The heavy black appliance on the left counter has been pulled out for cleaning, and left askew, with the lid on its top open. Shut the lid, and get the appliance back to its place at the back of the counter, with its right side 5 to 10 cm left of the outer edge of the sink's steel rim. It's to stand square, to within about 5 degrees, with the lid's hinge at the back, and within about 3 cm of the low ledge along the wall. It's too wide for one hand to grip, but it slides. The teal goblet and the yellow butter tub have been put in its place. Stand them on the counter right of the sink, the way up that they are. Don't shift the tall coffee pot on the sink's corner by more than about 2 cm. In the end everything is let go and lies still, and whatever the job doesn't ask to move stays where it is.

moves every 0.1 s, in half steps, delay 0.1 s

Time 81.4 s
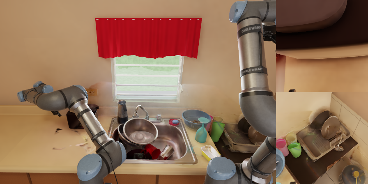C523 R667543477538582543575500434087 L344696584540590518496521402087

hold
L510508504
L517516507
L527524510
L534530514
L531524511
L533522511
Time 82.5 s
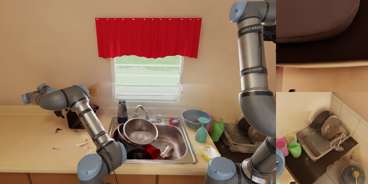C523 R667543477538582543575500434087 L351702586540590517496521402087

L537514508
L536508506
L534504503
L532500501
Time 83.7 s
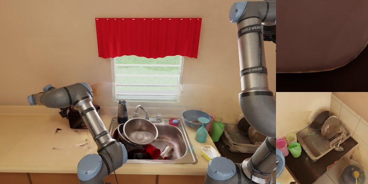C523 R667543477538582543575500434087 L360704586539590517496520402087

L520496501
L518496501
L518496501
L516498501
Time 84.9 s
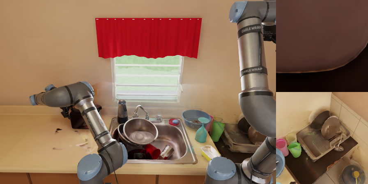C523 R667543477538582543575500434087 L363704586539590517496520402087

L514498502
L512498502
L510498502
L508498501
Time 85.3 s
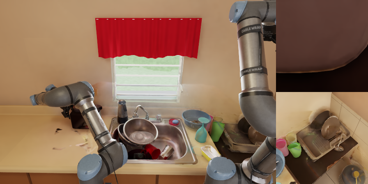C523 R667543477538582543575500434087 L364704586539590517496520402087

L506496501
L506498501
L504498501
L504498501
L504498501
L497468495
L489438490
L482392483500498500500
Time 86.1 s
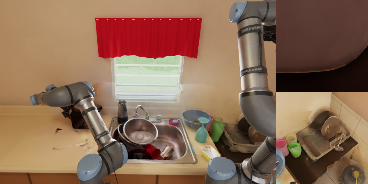C523 R667543477538582543575500434087 L365703586540590517496520402087

L471354477500496500500
L480338462496482499500
L490332448492468497500
L508348438488456496500
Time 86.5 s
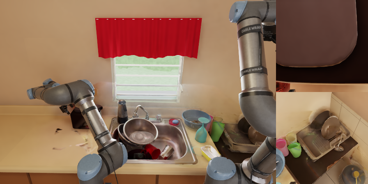C523 R667543477538582543575500434087 L363686583539590518500519402087

L521364432486446496500
L532384428485440494500
L538394429485438492500
L539402429487436492500
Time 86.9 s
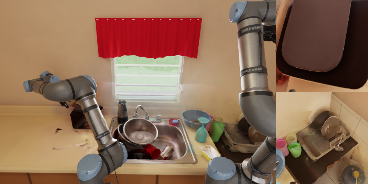C523 R667543477538582543575500434087 L365670575537591521522513403087

L541404430487436490500
L542406428487436490500
L542406428488434488500
L541410430488436488500
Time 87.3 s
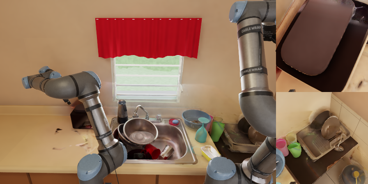C523 R667543477538582543575500434087 L370659567534590525547507412087

L539412431490438486500
L530434450493454491500
L520456465495470493500
L511474480499482496500
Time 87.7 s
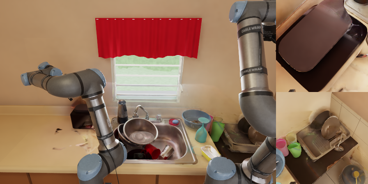C523 R667543477538582543575500434087 L375649560532590530566501425087

L504488490498492498500
L501494494
L499496496
L498498498
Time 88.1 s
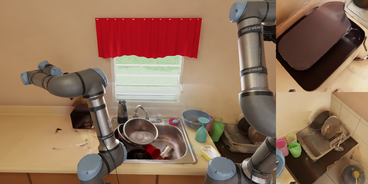C523 R667543477538582543575500434087 L375648559532590530569500428087

hold
hold
hold
hold
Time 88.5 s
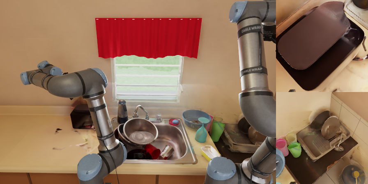C523 R667543477538582543575500434087 L375648558532590530569499428087

hold
hold
hold
hold
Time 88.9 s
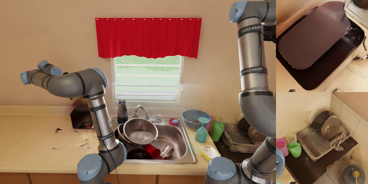C523 R667543477538582543575500434087 L375647558532590530569500428087

hold
hold
hold
hold
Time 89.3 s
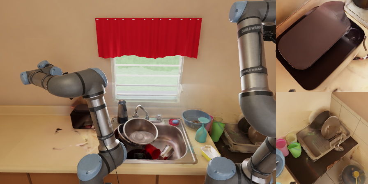C523 R667543477538582543575500434087 L375647558532590530569500428087

hold
hold
hold
hold
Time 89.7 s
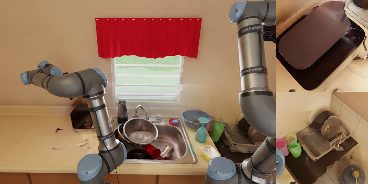C523 R667543477538582543575500434087 L375648559532590530569500428087

done
